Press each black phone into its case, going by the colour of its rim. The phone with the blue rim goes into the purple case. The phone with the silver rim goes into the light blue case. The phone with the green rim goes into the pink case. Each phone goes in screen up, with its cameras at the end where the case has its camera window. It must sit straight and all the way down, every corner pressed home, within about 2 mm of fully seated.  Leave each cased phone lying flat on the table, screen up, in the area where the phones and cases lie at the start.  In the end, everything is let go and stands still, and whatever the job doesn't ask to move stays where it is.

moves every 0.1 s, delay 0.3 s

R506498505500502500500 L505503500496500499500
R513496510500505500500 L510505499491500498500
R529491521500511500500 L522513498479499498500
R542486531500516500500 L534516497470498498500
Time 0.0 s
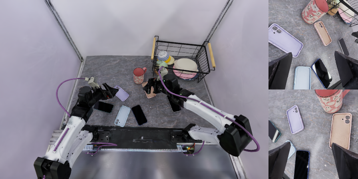C561 R524667351444546569582539542085 L465666344548533581577440478085

R557478537501520500500 L546518494462494502500
R564470539502522501500 L551524490457490506500
R564470533503521501500 L551533481457485515500
R561472526502520501500 L547540473460482522500
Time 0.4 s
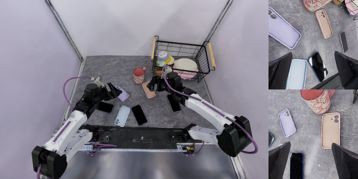C561 R533667357453548574587538531085 L473673343550550570577436492085

R543478515501514500500 L541541466469481530500
R530480509502509500500 L536542461476480535500
R514484504502504500500 L526539461486482537500
R506487502 L518534462494484538500
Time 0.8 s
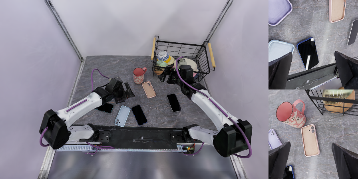C561 R554662368472548583592538509085 L493685337537583542585452521085

R502487502 L505522473501487531500
R502485502503501501500 L497512482505490524500
R502485503504501501500 L489501494506492515500
R501485503504501501500 L488494501505494510500
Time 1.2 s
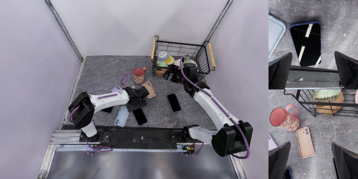C561 R559661369476549584593538504085 L507700323503596527593488534085

R501486503504500501500 L490491504504496506500
R501489502503500501500 L494492503503498505500
R501493501 L495493503503499504500
R500497500 L495493502503499504500
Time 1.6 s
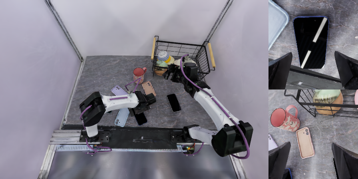C561 R559660369476548584593538504085 L507703320488595529592499540085

L496494502502500503500
L497497500501500503500
L498499499
hold
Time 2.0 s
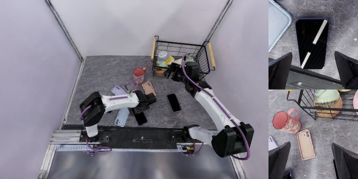C561 R560657370477546586592538504085 L506702320486594530591500542085

hold
hold
hold
hold
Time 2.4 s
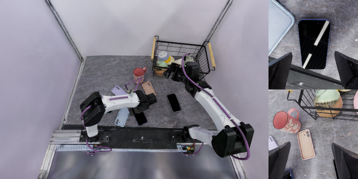C561 R559657370477546585592538505085 L506701320484594531591502541085

L502510499500502499500
L504520497500503499500
L504527497500503499500
L502532496500503500500
L500528497
L500521499
L500513500
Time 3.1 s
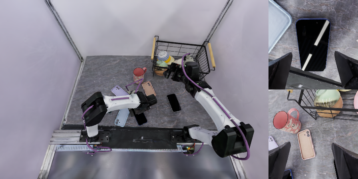C561 R559657370476546585592538505085 L506705320484594531591502541085

L499509500
L498507499
L496507498
L496506498
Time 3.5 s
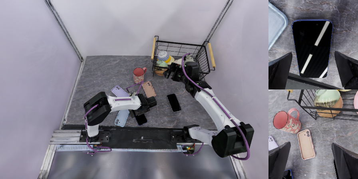C561 R559657370476546585592538505085 L507709320484594532592502540085

L498503499
hold
hold
hold
